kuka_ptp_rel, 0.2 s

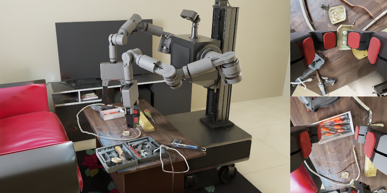R joints 17 87 136 60 130 -66 -40, 474 -245 108, -1 -1 -100, -99 17 1, 106. L joints -155 -116 149 -45 -49 102 -27, 436 83 53, -9 -1 -100, -59 -81 6, 2. Camera 936 1683 870, -32 -88 -34, -94 34 0

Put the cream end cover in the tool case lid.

R: GRIP(105.8)
L: PTP_REL {A1 -2.65, A2 -0.21, A3 -0.11, A4 0.72, A5 -2.11, A6 0.91, A7 -0.15}
L: GRIP(0.0)
